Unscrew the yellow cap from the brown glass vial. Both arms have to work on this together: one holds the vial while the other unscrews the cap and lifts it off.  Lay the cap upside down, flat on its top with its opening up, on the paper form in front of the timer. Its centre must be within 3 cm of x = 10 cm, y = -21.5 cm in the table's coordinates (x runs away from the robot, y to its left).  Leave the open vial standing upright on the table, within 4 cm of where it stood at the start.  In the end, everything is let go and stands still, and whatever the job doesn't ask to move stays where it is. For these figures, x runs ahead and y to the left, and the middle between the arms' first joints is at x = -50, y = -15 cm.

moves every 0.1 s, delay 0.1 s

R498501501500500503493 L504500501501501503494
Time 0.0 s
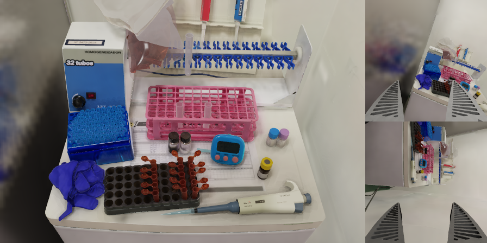C549 R576602273495538592497407538119e558540118 L447601283497536593594468515119e469560121

R497503502501501506493 L507501502502502505494
R494507505502502511489 L513502503503503511490e467494494
R491508507502502515494e514514501 L518503504505504515494e458496496
R487510509503503521490e517520502 L530503505507507520491
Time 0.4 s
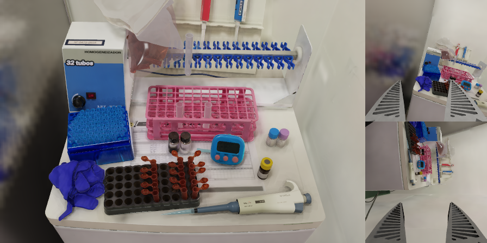C549 R574604275492535593512408536105e560544119 L452602285496531595598481511107e463560121

R486513511504504525494 L534504507508507524494
R486515512504504526490 L537503508509508525491
R484514513505504527493 L537502510509508525494
R484514515504504526489 L537502510509508525491
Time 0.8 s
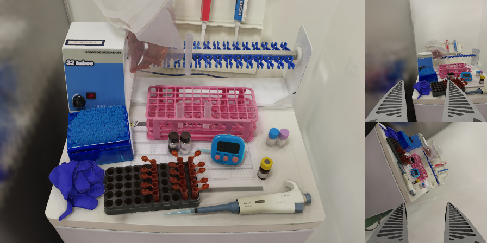C549 R569610279486528595548418531091e563553122 L465604288496520598599516500096e453565124

R484514517503504526493 L537501510510508525494
R485515524501503523490 L537501513508509525488
R486517529499502521494 L537502516507510524491
R489517538496502518490 L533503522504512523487
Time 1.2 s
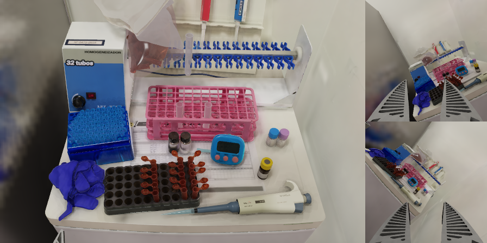C549 R563617287482523596574439528077e562565129 L480605294503510599586551492080e448574131

R489518544493502516493 L533504526501514523492
R491517549492502515489 L532502531498515522487
R491517551492502515493e500543543 L530500535496516522491
R491516552492501515489e502542548 L529497538496516522487
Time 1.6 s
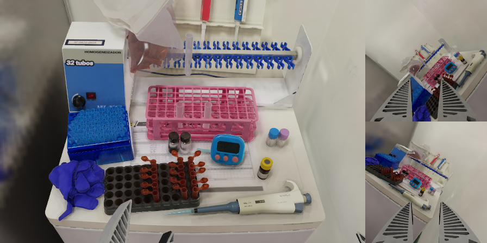C549 R558626304479531593586460532063e559580143 L494608305522519596562573472063e442585146

R490517552492500514493 L529495540496516522492
R491516553492501514490 L528495541496516521487
R492516553492502514494 L528493542497516521491
R493514549493501513500 L528494541497516521489
